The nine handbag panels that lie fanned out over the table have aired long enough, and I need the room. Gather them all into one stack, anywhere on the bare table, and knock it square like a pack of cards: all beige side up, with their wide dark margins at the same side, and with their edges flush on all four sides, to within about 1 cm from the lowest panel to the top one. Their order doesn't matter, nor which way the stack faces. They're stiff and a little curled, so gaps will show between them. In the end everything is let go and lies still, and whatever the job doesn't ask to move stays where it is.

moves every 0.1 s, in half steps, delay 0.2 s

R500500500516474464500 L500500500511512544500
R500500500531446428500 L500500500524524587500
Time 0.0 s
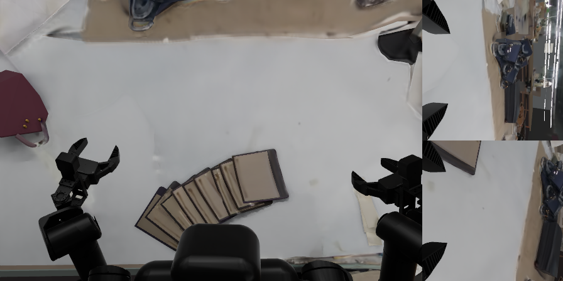C563 R605743352467556576592501540095e603756249 L413743376525526593596501474095e419771256

R504510495536438414500 L507520491509522573500
R506510495536438414500e489492436 L511528483493514545500
R503510492526452437500e497490455 L507512491494508523500
R503510492526452434500e509484469 L511506489496508522500
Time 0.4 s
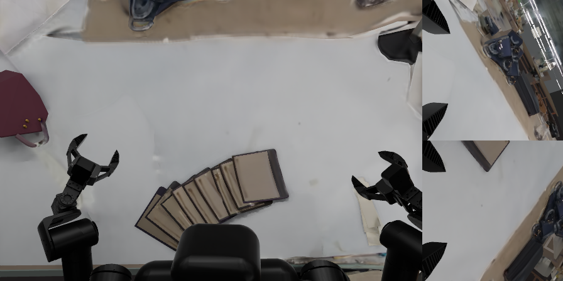C563 R604741353467556576563453562095e601756241 L413743375524530592580548464095e408767246

R506510495518470458500 L506506492496506515500
R507506498519466454500 L510506487497508520500
R504502501517472462500 L505506491498506516500
R507504501521464450500 L511508486496510522500
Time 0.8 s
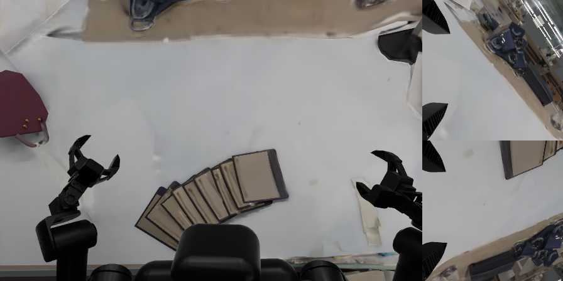C563 R604742352466556576518425563095e603753237 L414744373524535591571557459095e401763243

R503504500531448428500 L512510481494512531500
R506504499533440419500 L516510477493514535500
R507502501533442422500 L517512472493516532500
R509498502521466453500 L512510481495512519500
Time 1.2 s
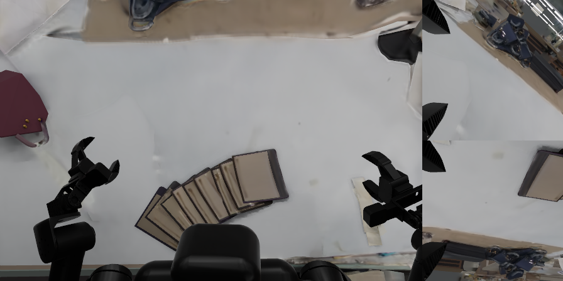C563 R604743352466557575460419543095e609748240 L416745369523543587555568452095e395757241

R503498502507484475500 L508508483495510519500
R495502503501484476500 L510510477495512526500
R492502504500486480500 L510508480496512522500
R492504504499488482500 L510510480495512519500
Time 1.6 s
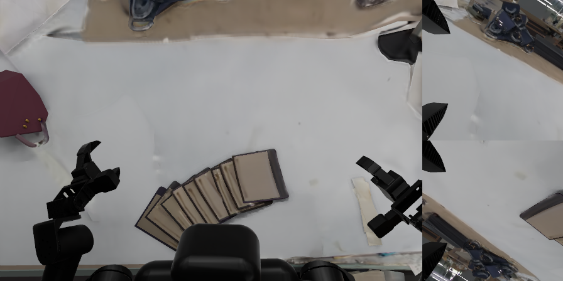C563 R604743352468559574431432525095e614743245 L418747365522550584538574445095e389751238

R488506503499484479500 L512510479496514525500
R486504505499484482500 L512508479496512522500
R488506506499486482500 L512510479494512521500
R488508506499484479500 L513510477496514522500
